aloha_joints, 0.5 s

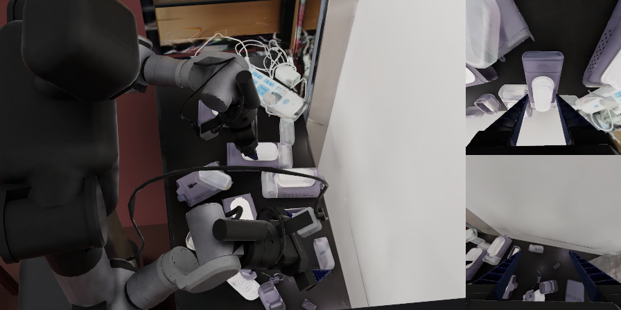R joints -10 -7 -6 -138 -15 88 -94, 434 -207 229, 78 16 -61, 19 -98 -1, 103. L joints -24 22 -22 -108 21 97 -117, 377 148 65, 20 -4 -98, 14 99 -1, 59. Camera 196 -628 1325, 8 52 -85, 99 -16 0
[-0.421, 0.380, -0.381, -1.883, 0.363, 1.693, -2.042, 0.57, -0.179, -0.121, -0.100, -2.402, -0.266, 1.533, -1.635, 1.00]

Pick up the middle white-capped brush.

[-0.419, 0.401, -0.414, -1.850, 0.369, 1.643, -2.055, 0.56, -0.179, -0.121, -0.100, -2.402, -0.266, 1.533, -1.635, 1.00]
